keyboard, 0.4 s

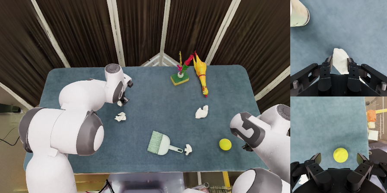R 493 924 259, 1 100 0, -16 0 -99, 85. L -149 1020 516, -1 100 -1, 80 0 -60, 32. Camera 1074, 0 88 47, 100 0 0

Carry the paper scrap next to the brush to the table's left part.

L> a1 f12 x32
